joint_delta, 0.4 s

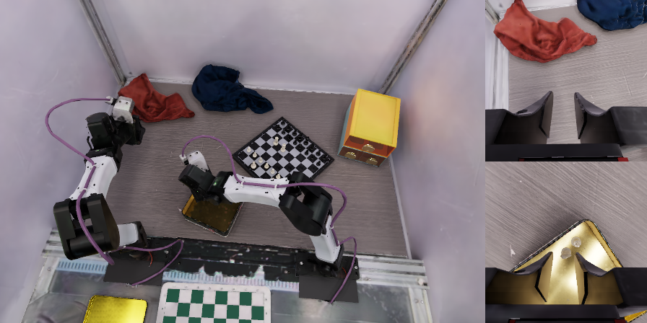R joints 69 115 80 -21 22 28, 210 126 58, 53 37 -76, 58 -82 0, 34. L joints 18 71 42 3 24 12, 372 362 166, 90 -13 -41, -15 -99 0, 32. Camera -195 -34 991, 49 3 -87, 8 -100 1

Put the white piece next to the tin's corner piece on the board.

R500512472533498499501 L500500500500500500499
